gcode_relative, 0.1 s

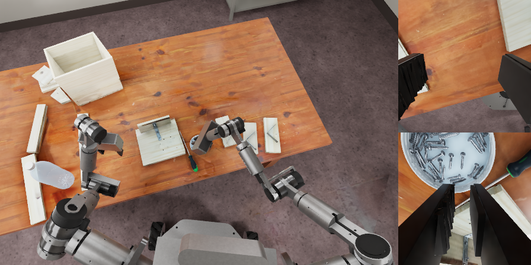R 457 94 68, 16 36 -92, -94 34 -3, 15. L 343 449 157, -1 0 -100, 1 -100 0, 72. Camera 52 52 1172, 38 3 -92, 10 -100 1

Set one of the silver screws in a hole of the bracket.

T1 G91 G1 X1.2 Y-1.0 Z-4.9 A0.2 B-0.1 C-0.3 S13.1
